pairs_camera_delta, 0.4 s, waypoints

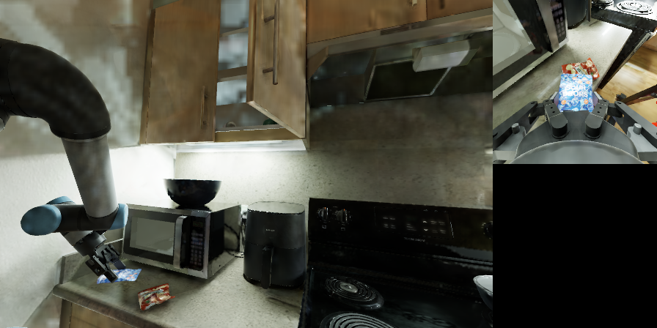R -430 362 660, 60 79 11, 27 -7 -96, 69. Camera 420, 4 -100 7

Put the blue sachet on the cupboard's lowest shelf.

position x=+57 y=-129 z=-7 rotation rx=+3.5 ry=-10.5 rz=-3.9 grip=-39
